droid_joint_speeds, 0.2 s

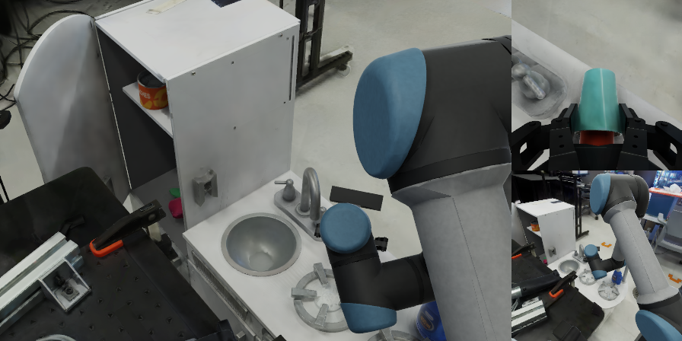R joints -200 -35 119 -204 -110 -333, 575 -159 34, 33 -49 -81, -80 -60 4, 43. Camera 118 403 914, 58 -41 -70, -58 -81 0

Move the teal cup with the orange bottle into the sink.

[0.01, -0.06, 0.02, 0.05, 0.00, 0.01, 0.97]
